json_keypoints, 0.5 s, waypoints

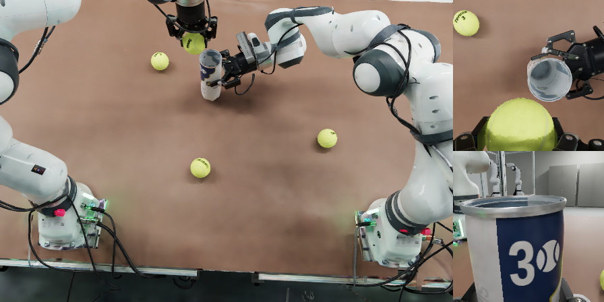R 448 99 137, -34 93 -16, 94 35 1, 74. L 418 130 330, 0 0 -100, 1 -100 0, 63. Camera -277 14 1124, 40 0 -91, 5 -100 2
{"right": {"points": [489.0, -12.1, 156.2, 403.7, 82.6, 136.6, 492.3, 115.4, 137.1]}, "left": {"points": [418.8, 129.8, 449.6, 418.9, 88.2, 329.6, 418.0, 171.6, 329.6]}}

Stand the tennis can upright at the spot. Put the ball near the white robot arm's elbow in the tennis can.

{"right": {"points": [487.9, -11.4, 154.5, 421.2, 90.2, 134.8, 472.7, 109.2, 134.6]}, "left": {"points": [417.4, 132.2, 451.7, 417.8, 110.4, 331.7, 417.3, 154.0, 331.7]}}
